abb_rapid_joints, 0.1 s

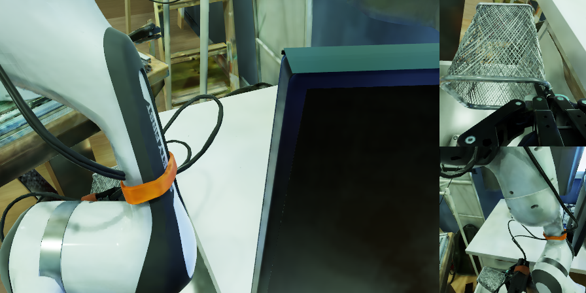R joints -9 59 -12 -104 36 99 -21, 357 -28 -24, -55 67 -49, 58 74 35, 5. Camera 717 -219 501, -48 55 -68, 75 66 0
MoveAbsJ [-8.8,59.1,-12.2,-103.9,36.3,99.1,-21.2], vmax, fine, tool0;
g_MoveTo 5.0;

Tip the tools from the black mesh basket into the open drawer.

MoveAbsJ [-5.0,35.1,-13.1,-129.4,37.5,116.5,-37.3], vmax, fine, tool0;
g_MoveTo 0.2;
